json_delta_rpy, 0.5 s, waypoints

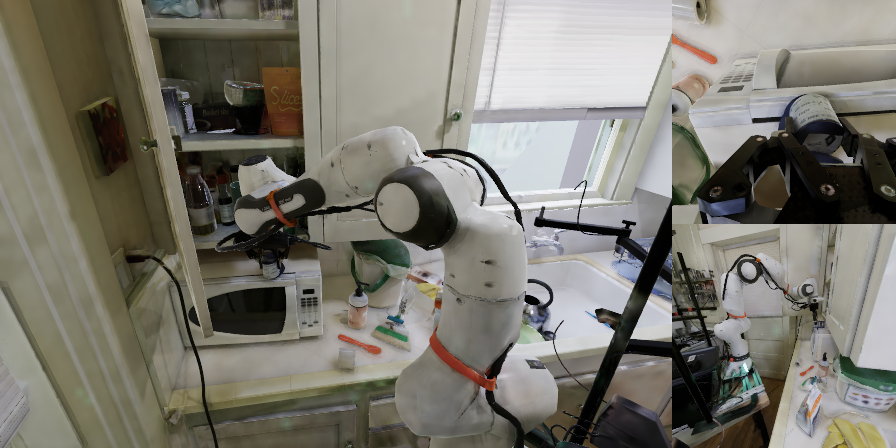R 629 -103 305, 13 -17 -98, 77 64 -1, 48. Camera -63 431 824, 58 -71 -41, -77 -63 0

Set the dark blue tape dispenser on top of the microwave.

{"arm": {"position": {"x": 41.0, "y": 2.5, "z": 0.3}, "rotation": {"roll": 0.0, "pitch": 0.4, "yaw": 3.0}, "grip": 0.10}}
